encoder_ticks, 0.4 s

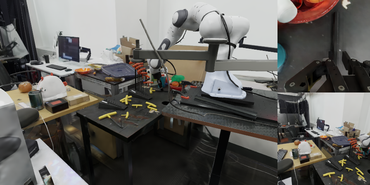R joints -47 69 12 -82 -41 133 -33, 459 -403 27, -32 -11 -94, -39 92 2, 24. Camera -63 1025 594, 44 -82 -37, -88 -47 -1
1511,2833,2188,1118,1579,3560,1667,24

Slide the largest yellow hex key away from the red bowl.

1532,2856,2168,1146,1571,3546,1694,25
